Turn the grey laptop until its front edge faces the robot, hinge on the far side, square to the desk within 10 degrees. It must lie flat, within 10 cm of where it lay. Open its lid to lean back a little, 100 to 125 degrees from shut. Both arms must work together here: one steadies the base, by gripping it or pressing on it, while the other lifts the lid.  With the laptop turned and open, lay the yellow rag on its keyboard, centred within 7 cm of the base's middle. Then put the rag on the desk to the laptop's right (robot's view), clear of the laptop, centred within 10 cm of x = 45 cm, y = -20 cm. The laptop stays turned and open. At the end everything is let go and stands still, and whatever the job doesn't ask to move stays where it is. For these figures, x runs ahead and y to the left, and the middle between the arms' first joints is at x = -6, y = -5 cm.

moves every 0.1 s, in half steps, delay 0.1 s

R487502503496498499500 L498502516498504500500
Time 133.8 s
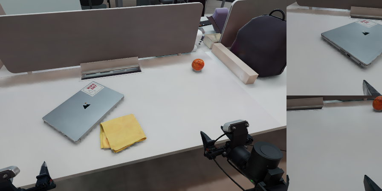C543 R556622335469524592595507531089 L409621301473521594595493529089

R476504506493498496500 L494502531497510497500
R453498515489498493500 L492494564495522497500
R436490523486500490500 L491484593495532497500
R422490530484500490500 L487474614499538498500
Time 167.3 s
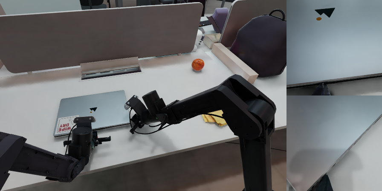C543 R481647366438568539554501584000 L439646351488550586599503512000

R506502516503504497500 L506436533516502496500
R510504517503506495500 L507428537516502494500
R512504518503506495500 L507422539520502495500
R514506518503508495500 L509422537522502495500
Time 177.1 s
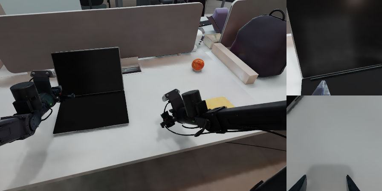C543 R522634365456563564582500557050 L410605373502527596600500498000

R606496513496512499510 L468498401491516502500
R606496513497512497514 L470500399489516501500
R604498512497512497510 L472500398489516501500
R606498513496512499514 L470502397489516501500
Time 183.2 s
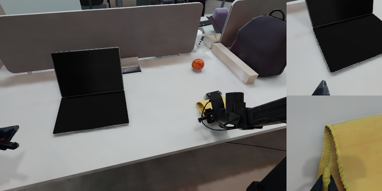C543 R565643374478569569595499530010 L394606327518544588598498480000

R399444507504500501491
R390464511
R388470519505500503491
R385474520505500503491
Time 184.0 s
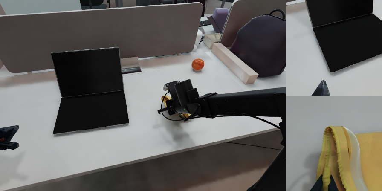C543 R521634376475570567593499535010 L394606327518544588598498480000

R384474518505502503491
R383476515505500503492
R383476515
R382480511505500503492
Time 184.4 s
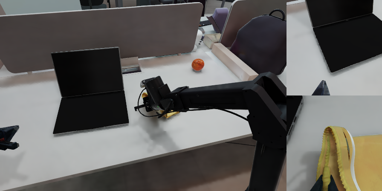C543 R498632379474570567593498537010 L394606327518544588598498480000

R383482507507500504492
R382484501520498511492
R381484496531498516492
R377482495538498520492
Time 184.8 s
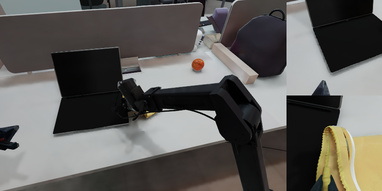C543 R475633378472566570592497540010 L394606327518544588598498480000

R373474494541498525492
R374472491543498525492
R375472489543496525492
R382472486539496524492
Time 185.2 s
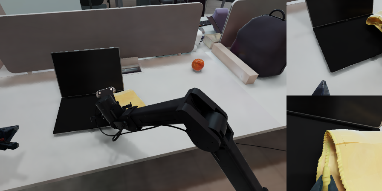C543 R452635375464546581590497543010 L394606327518544588598498480000

R395476490538498522492
R420480492525500517492
R436482492514502512492
R444484494508502508492
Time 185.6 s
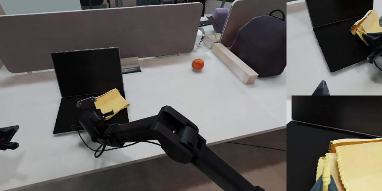C543 R433637372458529586589497545010 L394606327518544588598498480000

R445496490505502505492
R445506488
R446510486
R460510486500498502514
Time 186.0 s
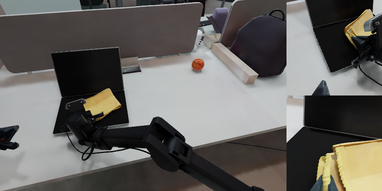C543 R423638371459526587590497543010 L394606327518544588598498480000

R473508485
R484500490500498502519
R489492493501498504510
R493492496501498504505
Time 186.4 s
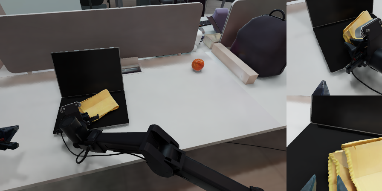C543 R419641370459527587590496544028 L394606327518544588598498480000

R494490499
R494490499
R494490499
R495488497501500504515
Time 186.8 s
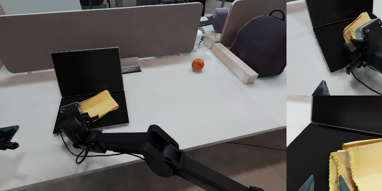C543 R419641370459527587590496544031 L394606327518544588598498480000

R497484497501500504515
R504460493501500504516
R513436489501500502509
R533416498494502500517
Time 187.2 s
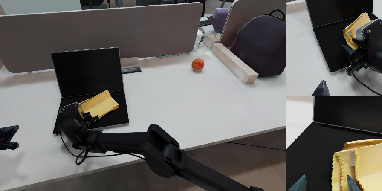C543 R419639368458527587589496545051 L394606327518544588598498480000

R552412507486502498513
R572448527475502492514
R586484543467502485508
R593508549462502480511
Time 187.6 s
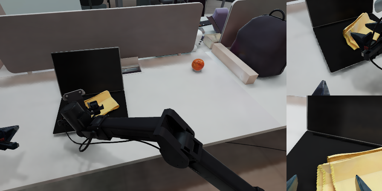C543 R429627370459538583589498545070 L394606327518544588598498480000

R592510544461502482508
R585504538463500484511
R578500534465500485507
R560494524474500487506
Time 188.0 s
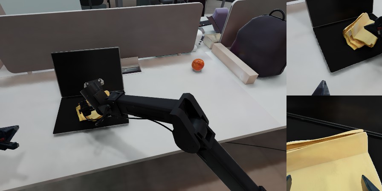C543 R446631380466562571590498544084 L394606327518544588598498480000

R542494513484500492500
R518492501493498496500
R506486500
R501482502
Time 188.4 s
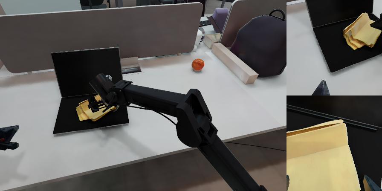C543 R453632382470571563590498544088 L394606327518544588598498480000

R501480502
R501482502
R501486502
R501492502
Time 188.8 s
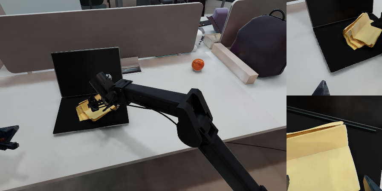C543 R453631382469571563590499544088 L394606327518544588598498480000

R501496502
R501496502
hold
hold
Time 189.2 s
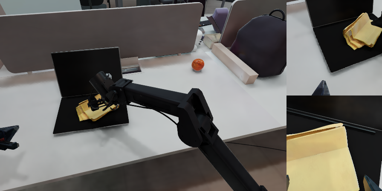C543 R453630382469571564590499544088 L394606327518544588598498480000

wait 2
R504512509498494500500
R504524516496488499500
R502540523496478499500
R500548525496472499500
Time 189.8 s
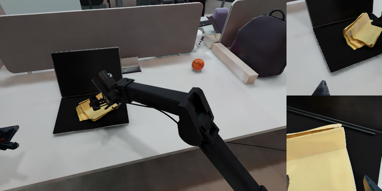C543 R454631384467571562588499548088 L394606327518544588598498480000

R496544516494476499500
R494544507496486499500
R490540499498490500500
R492538500498492501500
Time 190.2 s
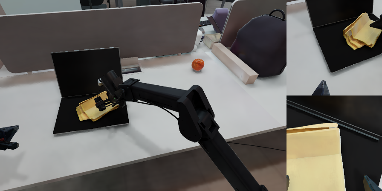C543 R455637388462573557582498557088 L394606327518544588598498480000

R494534500496494501500
R494530499
R495530497
R497530497
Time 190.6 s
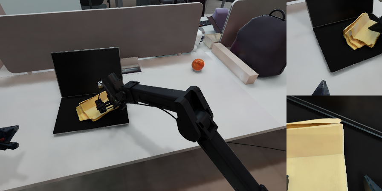C543 R455640389460573556581499559088 L394606327518544588598498480000

R497536495
R500540494
R500538494
R500538492495498497500
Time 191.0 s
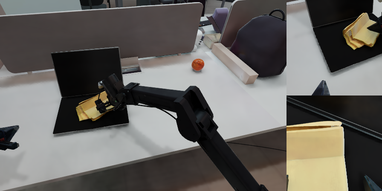C543 R454641389459571557581500559088 L394606327518544588598498480000

R502536490495498495500
R502536490495498495460
R502536490493498494460
R508536494494500492460
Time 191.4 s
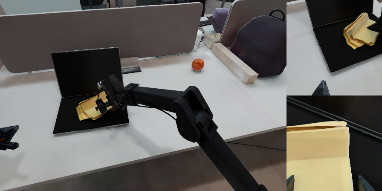C543 R453641389457570557580500560066 L394606327518544588598498480000

R516536496494502492460
R509532490493500494460
R501532482491496494471
R492528475490492498489
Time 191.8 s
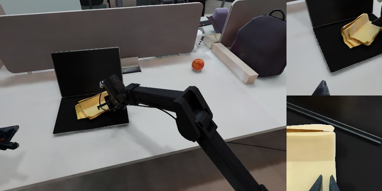C543 R456642392461570560583498556011 L394606327518544588598498480000

R490526475490492498491
R490524475490492498491
R490524475490492498491
R490522475490492498491
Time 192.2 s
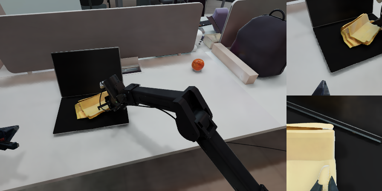C543 R456642392461570560583498556010 L394606327518544588598498480000

R490522475492492498491
R492522475492492498491
R489520477492492498491
R491520477490494498491
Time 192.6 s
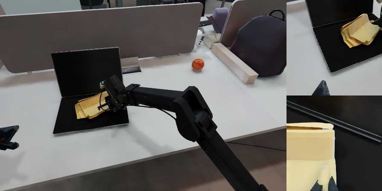C543 R456643392461570560582497556010 L394606327518544588598498480000

R492520475490494498491
R492520475492494500491
R491522477492492498492
R504506478492492498492
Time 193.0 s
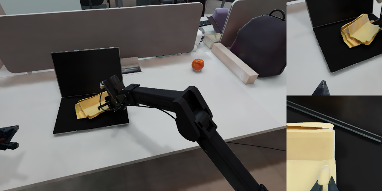C543 R456643392461570560582497557010 L394606327518544588598498480000

R518490480490494498491
R549468486490496498492
R579446499
R607448519502512500492
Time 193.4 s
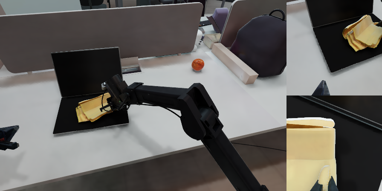C543 R461642387460575553580500560010 L394606327518544588598498480000

R617450536509522504492
R611456541513524507492
R611460543515526508492
R611462543515526508492
